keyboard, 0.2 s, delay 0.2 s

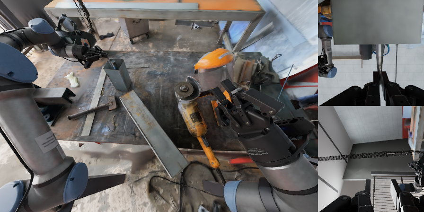R 143 213 167, -48 -22 85, -21 97 14, 30. L -322 393 567, 99 4 -16, 16 0 99, 6. Camera 655, -3 87 50, 100 3 0

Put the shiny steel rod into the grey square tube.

L> f8 s1 x6
